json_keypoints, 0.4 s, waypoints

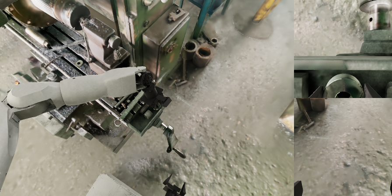R 440 -264 -368, 93 -3 -37, -3 -100 2, 89. L 678 44 -13, -6 -42 -91, -99 13 0, 39. Base. Camera 383 -69 820, 33 20 -92, 52 -86 0
{"right": {"points": [328.8, -260.5, -323.3, 441.7, -209.8, -368.7, 438.9, -318.7, -366.5]}, "left": {"points": [685.2, 94.6, 95.5, 649.1, 48.3, -13.4, 707.8, 40.5, -13.3]}, "base": [0.0, 0.0, 0.000]}

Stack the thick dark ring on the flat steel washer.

{"right": {"points": [328.9, -260.5, -323.2, 441.7, -209.9, -368.7, 438.9, -318.7, -366.5]}, "left": {"points": [676.2, 108.7, 164.0, 661.9, 58.9, 55.3, 681.8, 56.9, 55.5]}}
